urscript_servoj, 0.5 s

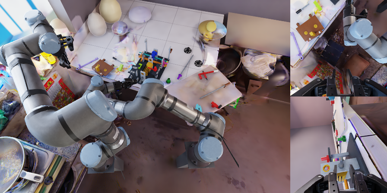R joints -25 -159 -41 -151 47 -90, 537 85 67, 30 -95 -12, 8 15 -99, 31. L joints -58 -90 -87 -92 90 107, 490 459 350, 0 0 -100, -97 -26 0, 28. Camera -122 18 1068, 47 0 -89, -4 -100 -2
servoj([-0.4413, -2.7720, -0.7071, -2.6426, 0.8225, -1.5642]) # right
rq_move(163) # right
servoj([-1.0095, -1.5751, -1.5190, -1.6131, 1.5705, 1.8648]) # left
rq_move(174) # left

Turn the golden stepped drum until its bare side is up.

servoj([-0.4628, -2.7225, -0.8091, -2.5869, 0.8013, -1.5690]) # right
rq_move(191) # right
rq_move(175) # left
